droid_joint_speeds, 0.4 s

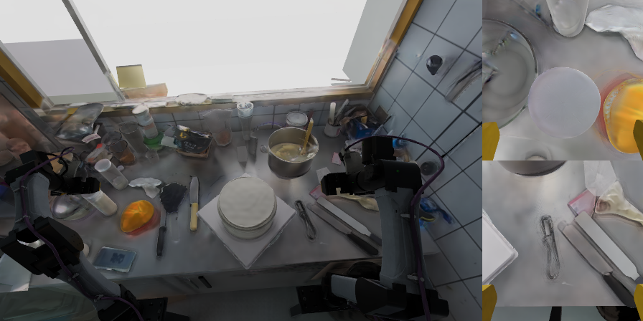R joints -14 76 97 -84 -7 -11, 267 -386 314, 47 1 -88, -1 -100 -1, 93. L joints 34 115 117 -70 11 30, 404 568 215, 42 4 -91, 3 -100 -4, 92. Camera -75 -54 880, 65 -2 -76, -7 -100 -3

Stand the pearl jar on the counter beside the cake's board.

[0.00, 0.00, 0.00, 0.00, 0.00, 0.00, 0.00, 0.00, 0.00, -0.01, 0.01, 0.00, -0.01, 0.00]
